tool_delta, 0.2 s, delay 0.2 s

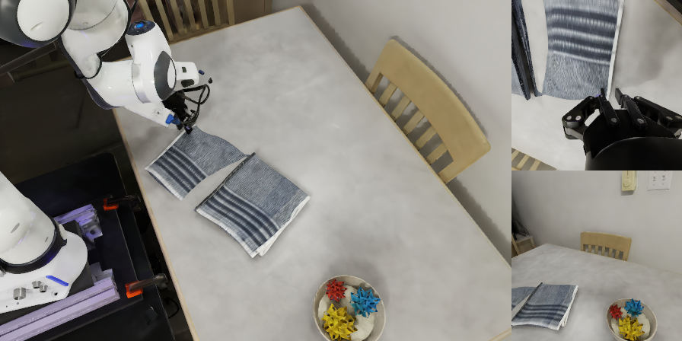R -208 907 704, 13 99 -3, -84 12 53, 29. Camera 931, 0 85 52, 100 0 0

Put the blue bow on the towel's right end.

R499491454500500500501
